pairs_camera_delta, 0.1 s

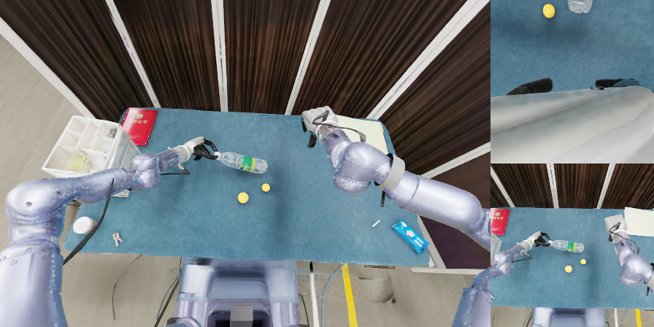R 205 -84 634, -7 47 88, -6 -88 46, 54, tips -3 88 122, -14 132 142, -18 79 85, -37 77 79, -49 76 65. L -113 -34 775, 94 14 31, -17 -58 80, 29, tips 11 91 114, 32 118 140, 28 79 84, 40 80 69, 58 77 63. Camera 794, 4 -46 -89

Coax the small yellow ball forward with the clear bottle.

R: position x=+0 y=+0 z=+0 grip=+6 thumb thumb_x=+0 thumb_y=+0 thumb_z=-1 index index_x=+0 index_y=-1 index_z=+0 | L: position x=-10 y=-39 z=-13 rotation rx=+4.4 ry=-3.2 rz=+8.5 grip=-29 thumb thumb_x=+0 thumb_y=+0 thumb_z=+1 index index_x=+0 index_y=+0 index_z=+0
